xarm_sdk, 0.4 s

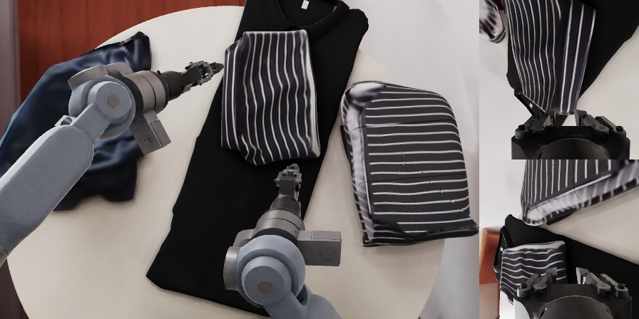R 526 -121 65, 71 -20 -68, -69 -1 -72, 29. L 735 17 72, 56 -55 -62, -2 74 -67, 29. Camera 166 -16 1074, 36 -1 -93, -3 -100 0
right.set_servo_cartesian([525.7, -121.2, 65.3, -133.1, -8.4, -98.4])
right.set_gripper_position(243)
left.set_servo_cartesian([735.2, 17.0, 71.8, -132.8, 24.2, -154.8])
left.set_gripper_position(243)

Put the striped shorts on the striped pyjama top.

right.set_servo_cartesian([475.3, -147.7, 78.6, -133.1, -8.3, -97.8])
right.set_gripper_position(281)
left.set_servo_cartesian([700.6, -15.7, 86.5, -131.7, 26.2, -152.3])
left.set_gripper_position(251)
